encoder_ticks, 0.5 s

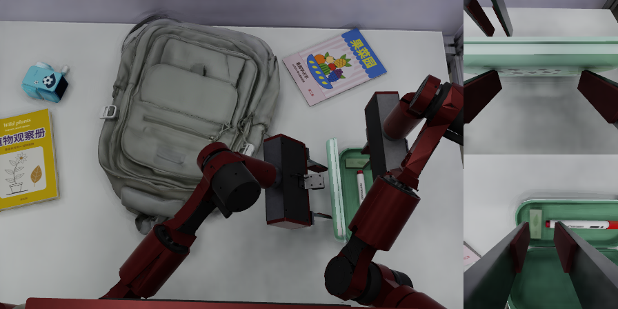R joints 125 -113 -67 -99 -37 120 59, 404 -281 68, 1 1 -100, -100 -4 -1, 29. L joints -85 -127 142 -93 -1 83 40, 326 -178 79, 3 -71 -71, -100 -4 -1, 92. Camera 73 -7 969, 35 1 -94, 3 -100 0
3466,758,1285,925,1630,3418,2723,29,1083,605,3667,989,2038,2992,2500,92

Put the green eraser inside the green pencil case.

3443,782,1271,883,1656,3440,2722,28,1083,605,3667,989,2038,2992,2500,92
